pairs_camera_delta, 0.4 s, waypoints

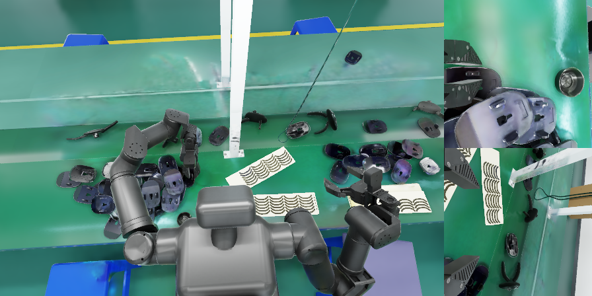R 441 98 1038, -36 -36 86, 90 -38 21, 108. L -146 130 1273, 1 73 69, -100 1 0, 25. Camera 1226, -1 -46 -89

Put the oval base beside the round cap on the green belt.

L: position x=+1 y=+5 z=+9 rotation rx=+0.0 ry=+0.0 rz=-0.1 grip=+1
